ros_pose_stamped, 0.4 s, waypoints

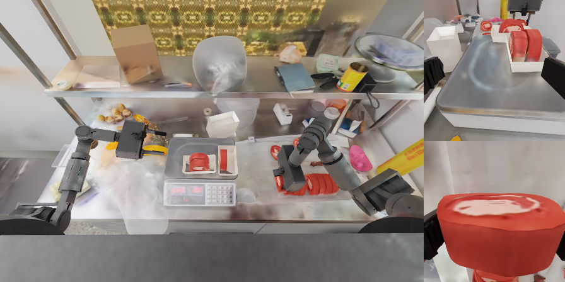R 395 -310 81, -1 -1 -100, 100 3 -1, 72. L 522 215 194, 4 -95 -31, -100 -4 0, 96. Base. Camera 62 1 851, 58 0 -81, 0 -100 0
right_pose: {position: {x: 0.3946, y: -0.3102, z: 0.0815}, orientation: {x: 0.698, y: 0.716, z: -0.006, w: 0.001}}
right_gripper: {position: 0.0716}
left_pose: {position: {x: 0.5222, y: 0.2149, z: 0.1943}, orientation: {x: 0.586, y: -0.559, z: 0.423, w: 0.406}}
left_gripper: {position: 0.0956}
base: {forward: 0.0000, left: 0.0000, turn_left: 0.000}

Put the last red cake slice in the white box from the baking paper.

right_pose: {position: {x: 0.4307, y: -0.1989, z: 0.1737}, orientation: {x: 0.708, y: 0.706, z: -0.002, w: -0.001}}
right_gripper: {position: 0.0695}
left_pose: {position: {x: 0.5223, y: 0.2150, z: 0.1943}, orientation: {x: 0.586, y: -0.559, z: 0.423, w: 0.407}}
